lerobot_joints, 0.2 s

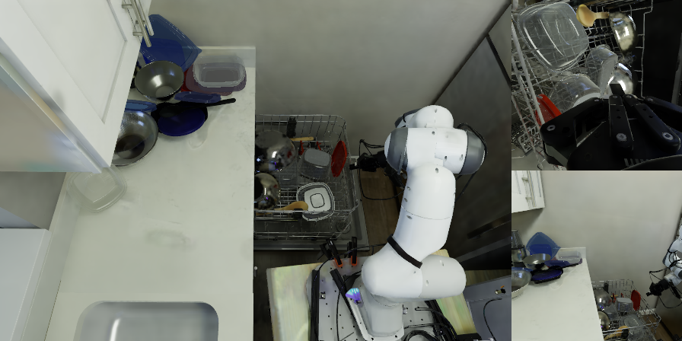R joints -6 42 -21 -116 70 107 -64, 505 -56 -114, 12 79 -60, 16 58 80, 1. Camera -108 419 1123, 46 -4 -89, -9 -100 0
{"j1.pos": -6.1, "j2.pos": 41.6, "j3.pos": -20.8, "j4.pos": -116.1, "j5.pos": 70.5, "j6.pos": 106.9, "j7.pos": -64.0, "grip.pos": 1}

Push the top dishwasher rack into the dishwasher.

{"j1.pos": -16.0, "j2.pos": 56.3, "j3.pos": -20.0, "j4.pos": -100.3, "j5.pos": 66.5, "j6.pos": 98.6, "j7.pos": -70.9, "grip.pos": 0}
